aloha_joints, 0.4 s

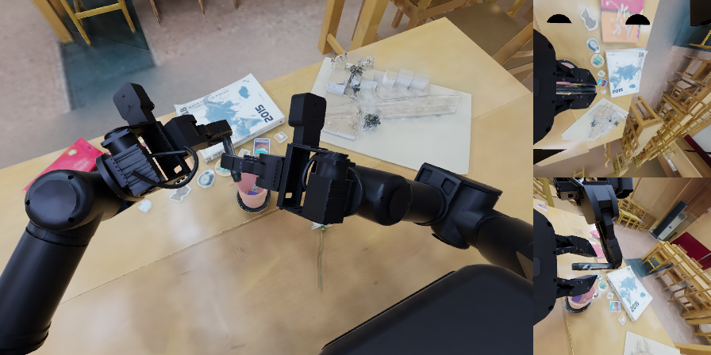R joints -28 -29 43 -137 -100 6 -84, 447 -5 228, 71 33 -62, -13 -80 -58, 46. L joints -62 42 -55 -103 141 35 55, 526 -4 223, 37 -58 -72, -14 -81 57, 19. Camera 166 66 741, 39 -19 -90, -45 -90 0
[-1.086, 0.735, -0.954, -1.791, 2.454, 0.602, 0.958, 0.18, -0.494, -0.502, 0.745, -2.390, -1.750, 0.096, -1.472, 0.43]

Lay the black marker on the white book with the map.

[-1.085, 0.735, -0.954, -1.791, 2.453, 0.602, 0.958, 0.00, -0.490, -0.492, 0.753, -2.382, -1.743, 0.093, -1.477, 0.00]
